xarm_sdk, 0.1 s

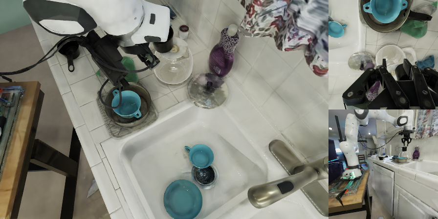R 686 69 427, 16 28 -95, -59 80 14, 38. Camera 713 -328 896, 3 45 -89, 100 -6 0
arm.set_servo_cartesian([686.4, 68.6, 426.7, 171.7, 16.9, -145.9])
arm.set_gripper_position(394)

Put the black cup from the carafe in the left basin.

arm.set_servo_cartesian([698.5, 107.6, 455.5, 164.5, 22.2, -167.3])
arm.set_gripper_position(395)
